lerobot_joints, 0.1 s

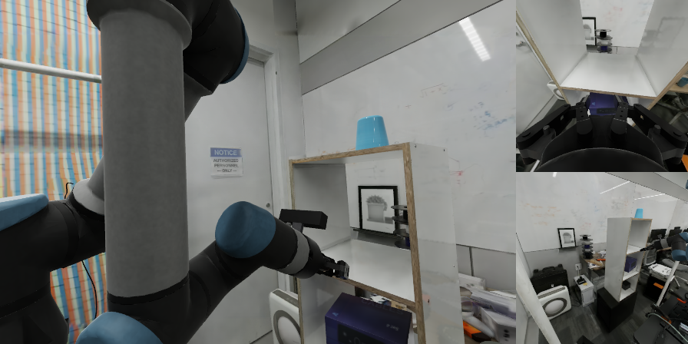R joints -232 -48 140 -219 -40 -46, 528 -149 40, 84 17 -51, 20 -98 0, 49. Camera 142 -458 254, 57 82 3, 82 -57 -7
{"j1.pos": -231.9, "j2.pos": -48.4, "j3.pos": 140.4, "j4.pos": -218.9, "j5.pos": -39.9, "j6.pos": -45.8, "grip.pos": 58}

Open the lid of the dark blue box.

{"j1.pos": -230.7, "j2.pos": -28.1, "j3.pos": 134.4, "j4.pos": -231.5, "j5.pos": -38.8, "j6.pos": -48.1, "grip.pos": 44}
